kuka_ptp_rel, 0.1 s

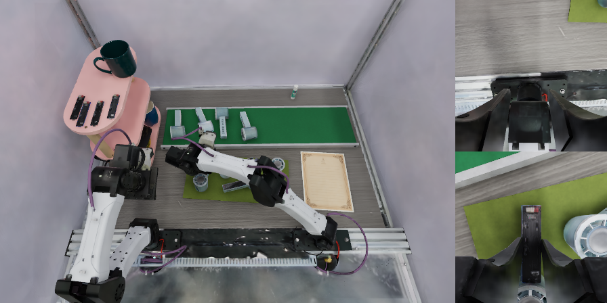R joints 65 144 131 -71 43 80, 292 114 64, 65 -22 -73, -30 -95 2, 22. L joints -4 46 58 -81 0 -2, 116 298 185, 34 -2 -94, -5 -100 0, 46. Camera -166 16 966, 49 2 -87, 0 -100 -2

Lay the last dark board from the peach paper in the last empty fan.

R: PTP_REL {A1 -0.06, A2 -0.17, A3 -0.34, A4 0.26, A5 0.00, A6 -0.07}
R: GRIP(8.4)
L: GRIP(45.8)
